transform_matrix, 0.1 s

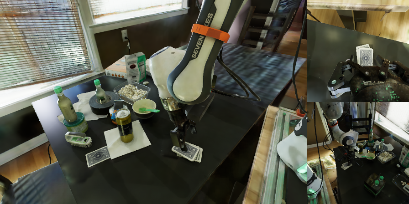R 320 114 52, -37 -4 -93, -6 100 -2, 88. Camera 190 486 526, 50 -63 -60, -80 -60 -4
matrix: -0.927 -0.059 -0.371 0.320 -0.048 0.998 -0.037 0.114 0.373 -0.016 -0.928 0.052; gripper: 0.088

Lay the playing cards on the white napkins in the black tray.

matrix: -0.935 -0.076 -0.348 0.332 -0.070 0.997 -0.030 0.119 0.349 -0.003 -0.937 0.044
